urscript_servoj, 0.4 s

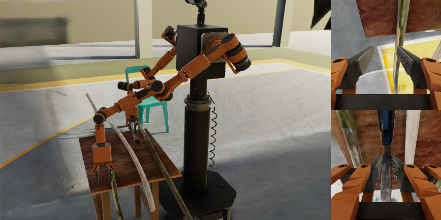R joints 125 -61 -133 -88 44 98 -49, 329 -311 58, -2 0 -100, 99 -10 -2, 21. L joints -142 -103 143 -11 -38 62 71, 617 243 81, 0 1 -100, -100 9 0, 51. Torso joints 21. Base. Camera 773 1536 911, -33 -88 -34, -94 35 0
servoj([2.1889, -1.0614, -2.3187, -1.5311, 0.7759, 1.7140, -0.8510]) # right
rq_move(181) # right
servoj([-2.4854, -1.7961, 2.4889, -0.1861, -0.6606, 1.0811, 1.2337]) # left
rq_move(75) # left
set_torso([0.021])
set_base([0.000, 0.000, 0.0000])

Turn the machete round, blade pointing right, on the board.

servoj([2.1871, -1.0557, -2.3702, -1.4807, 0.7811, 1.6387, -0.9552]) # right
rq_move(255) # right
rq_move(69) # left
